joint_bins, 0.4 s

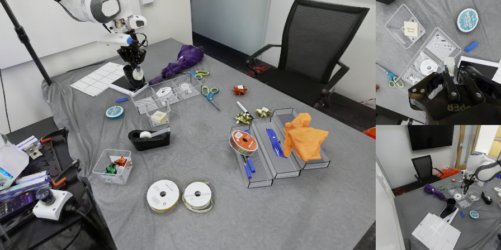R joints -13 18 26 -121 -14 139 -10, 571 114 180, 3 -1 -100, -49 87 -3, 19. Camera 271 -752 633, 39 63 -67, 81 -58 -7

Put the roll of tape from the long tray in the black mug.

144 135 127 147 127 116 168 0
